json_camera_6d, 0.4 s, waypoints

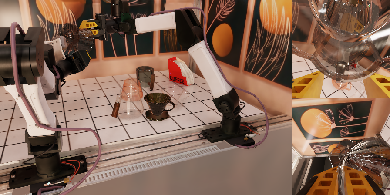R -236 -253 922, -74 26 -62, 4 94 35, 5. L -240 -145 900, 36 -50 79, 84 -18 -50, 55. Camera 467, 1 -92 -39
{"right": {"position": [-0.236, -0.253, 0.922], "rotation": [-0.670, -0.236, 0.704, 0.039, 0.936, 0.351], "gripper": 0.005}, "left": {"position": [-0.240, -0.145, 0.900], "rotation": [-0.398, -0.845, -0.357, 0.844, -0.185, -0.503], "gripper": 0.055}}

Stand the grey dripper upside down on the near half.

{"right": {"position": [-0.234, -0.257, 0.919], "rotation": [-0.667, -0.248, 0.703, 0.037, 0.931, 0.363], "gripper": 0.000}, "left": {"position": [-0.241, -0.153, 0.898], "rotation": [-0.395, -0.831, -0.392, 0.852, -0.173, -0.494], "gripper": 0.054}}
